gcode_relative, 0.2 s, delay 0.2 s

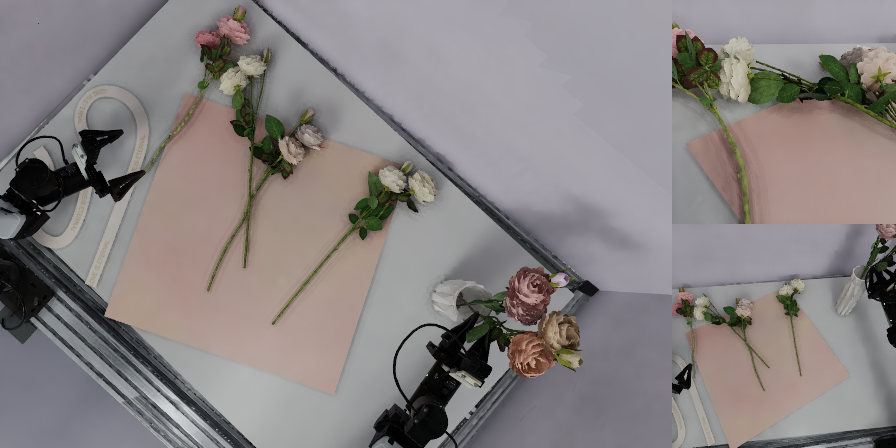R 560 -367 276, 99 11 11, -13 98 15, 32. L 366 355 110, 91 -34 -24, -32 -94 12, 95. Camera 460 -122 1350, 6 5 -100, 66 -75 0

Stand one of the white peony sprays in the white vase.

T1 G91 G1 X-27.8 Y-0.4 Z-2.5 A-0.5 B4.3 C0.0 S31.7
